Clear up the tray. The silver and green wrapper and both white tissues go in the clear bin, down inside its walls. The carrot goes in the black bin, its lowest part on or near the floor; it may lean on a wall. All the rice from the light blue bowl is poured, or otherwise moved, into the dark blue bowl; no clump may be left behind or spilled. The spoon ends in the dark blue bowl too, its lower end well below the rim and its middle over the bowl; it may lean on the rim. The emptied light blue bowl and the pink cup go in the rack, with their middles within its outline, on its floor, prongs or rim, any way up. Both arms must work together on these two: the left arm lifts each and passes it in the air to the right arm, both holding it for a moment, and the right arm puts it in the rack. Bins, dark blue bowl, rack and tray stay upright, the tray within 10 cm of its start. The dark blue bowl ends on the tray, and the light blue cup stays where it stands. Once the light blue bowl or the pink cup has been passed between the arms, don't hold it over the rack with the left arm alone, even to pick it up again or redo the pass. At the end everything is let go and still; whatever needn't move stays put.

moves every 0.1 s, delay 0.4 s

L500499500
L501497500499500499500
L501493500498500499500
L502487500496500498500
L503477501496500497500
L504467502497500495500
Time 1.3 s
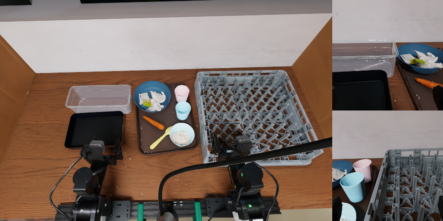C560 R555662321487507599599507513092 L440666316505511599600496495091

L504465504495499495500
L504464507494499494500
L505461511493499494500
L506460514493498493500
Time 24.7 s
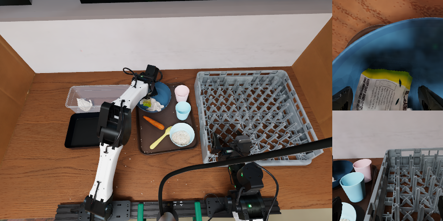C560 R555663321487507599599507513092 L467705393481589542592501540063

L497490501505505502500
L497488502505505502500
L497491501505504502500
L496493500504504502500
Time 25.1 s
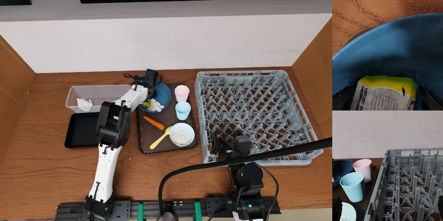C560 R555663321487507599599507513092 L467708395481585549593500536063

L496495499503504502500
L496495498502503502500
L496495497
L496495497
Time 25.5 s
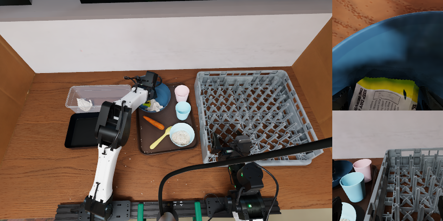C560 R555663321487507599599507513092 L467709396482582554594500533063

L496495497
L496495497
L497495497
L499495498
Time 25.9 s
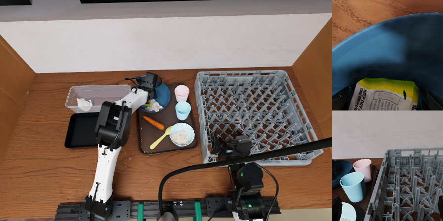C560 R555663321487507599599507513092 L467709397481581556595500531063

L500495500
L500495501
L500495501
L501495502
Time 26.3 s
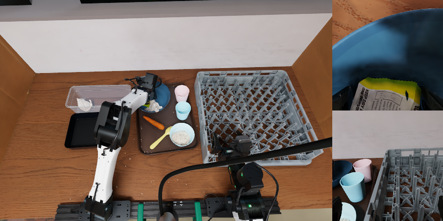C560 R555663321487507599599507513092 L467709396481581556595501530063

L501496502
L501496502
L501496502
L501496502
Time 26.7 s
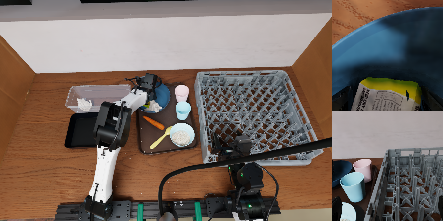C560 R555663321487507599599507513092 L466709395481581556595502530063

L500497502
L500498502
L500498502
L500498501
L500498502
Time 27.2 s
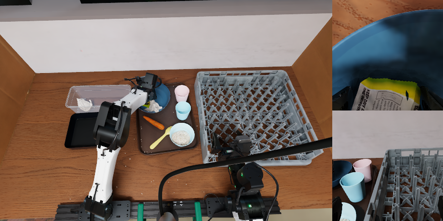C560 R555663321487507599599507513092 L467708395482581556596501529063

L500498501
L500498501
L500498501
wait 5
L500499501500500500494
L500499501500500500494
L500499501500500500488
L500499501500500499488
L500499501500500499488
L500501500500500500488
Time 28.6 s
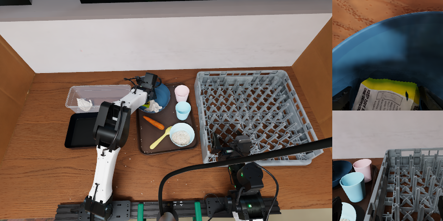C560 R555663321487507599599507513092 L467708396482581556596501529059

L501501500500500500494
L501501500500500500494
L501501500500500500494
L501501500500500500504
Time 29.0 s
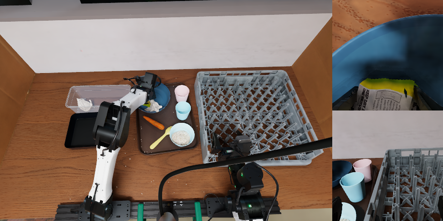C560 R555663321487507599599507513092 L466707396482581556596501530048

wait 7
L500486500
L499471500
L496457500500506501500
L495446502502513502500
L492444503501520504500
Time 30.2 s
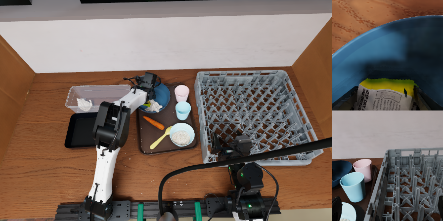C560 R555663321487507599599507513092 L466707396482581556595501530048

L488449502499524506500
L487460499498527507500
L487469498498529507500
L485476496497530508500
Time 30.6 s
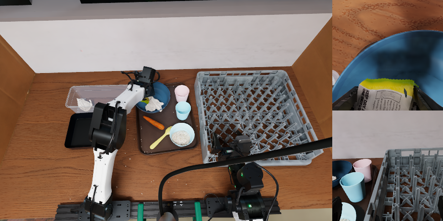C560 R555663321487507599599507513092 L466696395484581556597502524048

L483480495497530508500
L480483495497531507500
L478485495498531507500
L477489495498532507500
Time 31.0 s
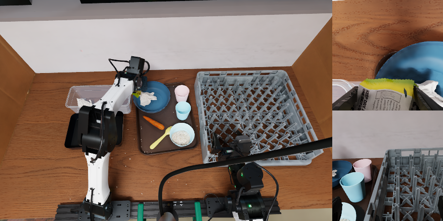C560 R555663321487507599599507513092 L460683395492582557600509501047

L477492494499532507500
L479494494499532506500
L480495494499532506500
L480495495500532506500
